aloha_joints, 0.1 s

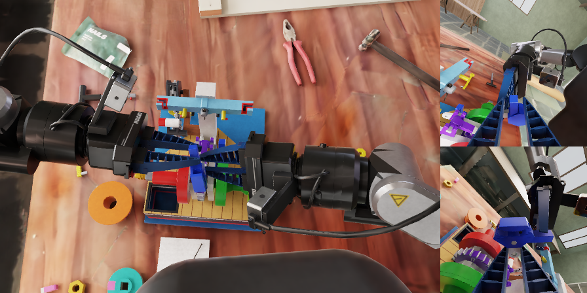R joints -23 -66 28 -132 78 -28 -9, 319 5 237, 24 93 -27, 57 9 82, 17. L joints -55 69 -55 -98 -12 -59 -24, 320 22 278, -17 -98 -9, -83 9 55, 27. Camera 134 -7 775, 37 -3 -93, -7 -100 0
[-0.951, 1.198, -0.968, -1.711, -0.202, -1.022, -0.414, 0.27, -0.394, -1.155, 0.495, -2.313, 1.365, -0.496, -0.165, 0.17]

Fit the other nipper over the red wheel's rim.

[-0.951, 1.197, -0.969, -1.711, -0.203, -1.021, -0.414, 0.23, -0.394, -1.155, 0.495, -2.313, 1.365, -0.496, -0.165, 0.02]
